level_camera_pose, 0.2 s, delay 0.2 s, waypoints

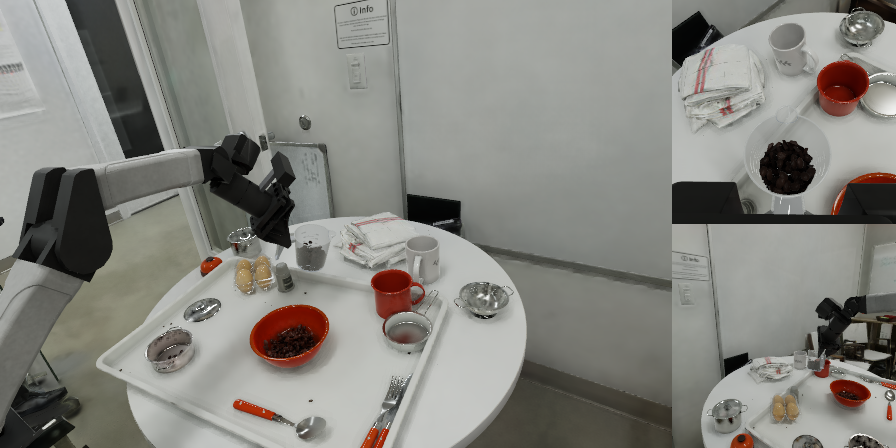R -165 390 739, 61 74 29, 24 18 -96, 22. Camera 592, -6 44 89, 99 14 0
R459597435561574529524518404022

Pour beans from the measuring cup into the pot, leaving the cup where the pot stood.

R470618434579559517520501402000
